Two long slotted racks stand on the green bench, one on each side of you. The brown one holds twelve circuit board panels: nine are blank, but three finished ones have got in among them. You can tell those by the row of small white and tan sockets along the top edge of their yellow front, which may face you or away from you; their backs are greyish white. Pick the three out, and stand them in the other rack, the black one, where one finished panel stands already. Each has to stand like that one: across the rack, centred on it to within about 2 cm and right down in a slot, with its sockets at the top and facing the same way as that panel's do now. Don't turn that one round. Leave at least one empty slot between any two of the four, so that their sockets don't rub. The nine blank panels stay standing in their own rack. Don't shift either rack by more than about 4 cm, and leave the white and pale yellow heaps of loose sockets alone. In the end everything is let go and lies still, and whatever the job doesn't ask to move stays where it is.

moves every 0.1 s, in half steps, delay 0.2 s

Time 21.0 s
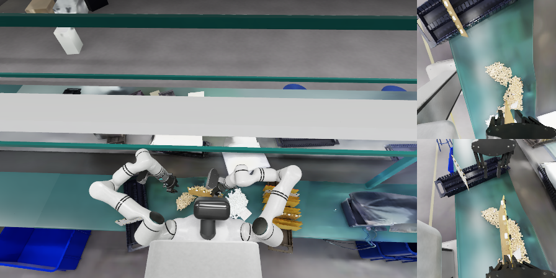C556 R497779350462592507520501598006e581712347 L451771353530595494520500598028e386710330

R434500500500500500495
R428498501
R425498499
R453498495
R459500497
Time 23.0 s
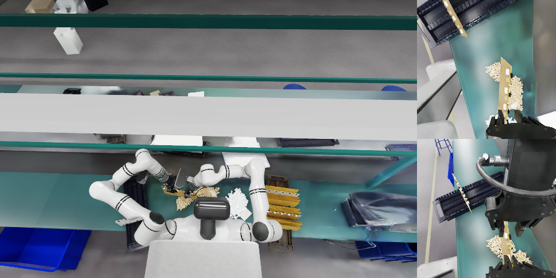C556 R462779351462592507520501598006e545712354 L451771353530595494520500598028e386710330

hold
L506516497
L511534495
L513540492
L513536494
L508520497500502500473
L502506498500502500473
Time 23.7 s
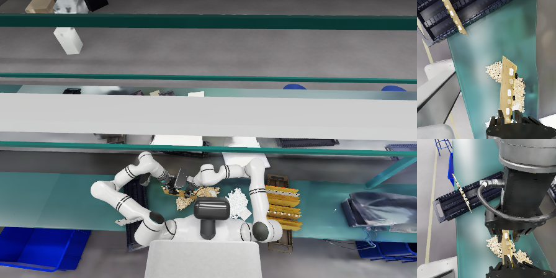C556 R462779351461592507520501598006e545712354 L453777352530595494520500598028e386713331

L500502500500502500485
L500500498500502500495
L500500498500500500495
L500500498500500500495
hold
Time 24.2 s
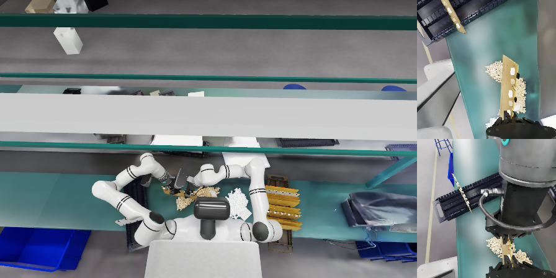C556 R462779351462592507520501598006e545712354 L454779352530595494520500598006e386714331

hold
R500500502500502500517
R500500502500502500517
R500500500502500500513
hold
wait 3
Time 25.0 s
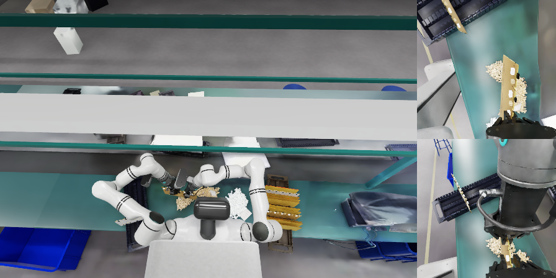C556 R462779351462592508520500598022e546712354 L454779352530595494521500598006e386714331

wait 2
R522478495 L484500504
R541458493 L470500506
R558460497 L460500499498508500495
R568474500 L459498493498516502495
R568480500 L463498490498516502495
R569492504500500498500 L464496486500522502495
R571506506 L461496480500528502495
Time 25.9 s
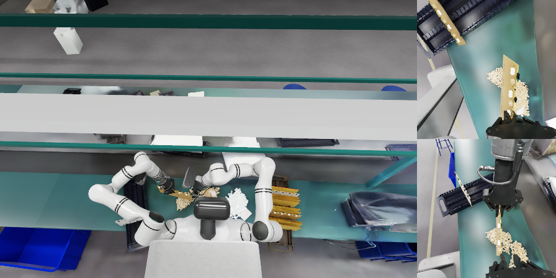C556 R474771349462592508520500598022e556708353 L446778352529595492529500596006e383715327

R553508506 L474498483498520502495
R553506504 L472498483498522502495
R565508502498500498500 L463496478500534502495
R547508505e539520491 L474498485500520502495
R543506503500502500492e537520490 L474496485500518502495
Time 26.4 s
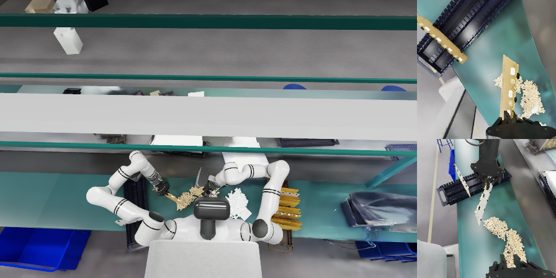C556 R489772350462592507519500598022e570710351 L437778348524596486552500586007e382715325

R554508500500498500492 L463494480502532502495
R569510504498500498494 L457496477500536502495
R565508504 L457498477500534502495
R565510502 L457498481500534502495e493478479
R563510503500502498500 L460498483500534502495e493470479
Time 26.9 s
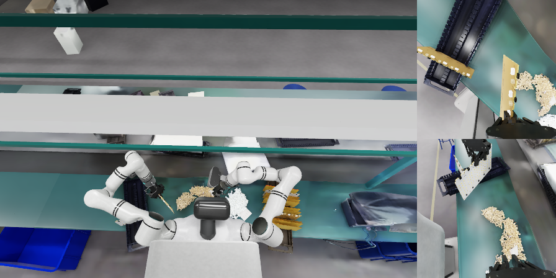C556 R503774350463593506518500598014e584714346 L428777343518596481573500568007e381714322

R561510503 L462498486502534502495
R561510501 L462500486502534502495
R560510499 L460502487502534504495
R560510497498500498500 L462502484502536504495e495474476
R558510495 L462500486502536502495e497468472
